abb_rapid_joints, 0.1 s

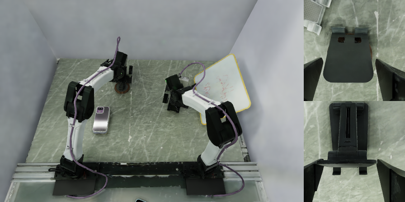R joints 24 99 63 -27 22 34, 362 -192 64, 53 -17 -83, -28 -96 1, 86. L joints -23 130 107 -32 -10 -14, 515 125 63, 57 -5 -82, -8 -100 0, 87. Camera -172 -12 954, 52 -4 -85, -1 -100 4
T_ROB_R: MoveAbsJ [23.9,98.8,62.8,-26.8,21.5,34.3], vmax, fine, tool0;
T_ROB_R: g_MoveTo 86.0;
T_ROB_L: MoveAbsJ [-22.8,130.4,106.6,-32.5,-10.0,-13.7], vmax, fine, tool0;
T_ROB_L: g_MoveTo 86.7;

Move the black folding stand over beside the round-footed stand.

T_ROB_R: MoveAbsJ [23.8,99.0,63.7,-26.2,21.2,34.0], vmax, fine, tool0;
T_ROB_R: g_MoveTo 87.2;
T_ROB_L: MoveAbsJ [-22.9,131.4,107.4,-33.0,-9.8,-14.4], vmax, fine, tool0;
T_ROB_L: g_MoveTo 87.2;
